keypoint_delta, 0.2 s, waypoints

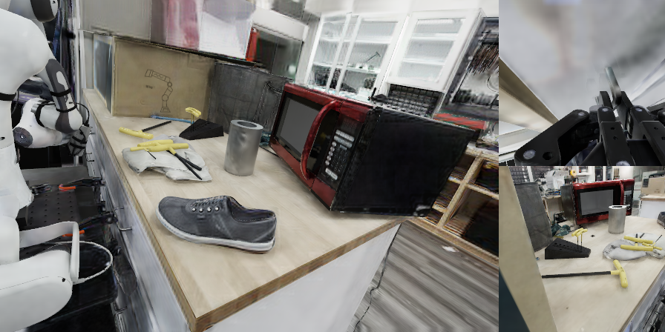R -712 429 1139, 4 19 98, -24 96 -17, 13. Camera 311, 7 37 93, 98 -19 0

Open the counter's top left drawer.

R495500496495513498502487502
